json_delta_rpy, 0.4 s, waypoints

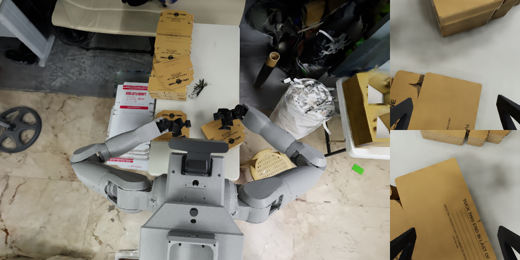R 474 -126 147, -6 52 -85, 98 20 5, 89. L 404 90 115, 12 -53 -84, -97 -26 3, 90. Camera -5 6 1470, 30 1 -95, 8 -100 1

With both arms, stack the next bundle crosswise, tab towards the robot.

{"right": {"position": {"x": -62.0, "y": -161.3, "z": -22.2}, "rotation": {"roll": 1.0, "pitch": 1.7, "yaw": -22.3}, "grip": 1.00}, "left": {"position": {"x": 42.8, "y": -109.3, "z": 7.4}, "rotation": {"roll": -0.5, "pitch": -1.6, "yaw": -26.9}}}
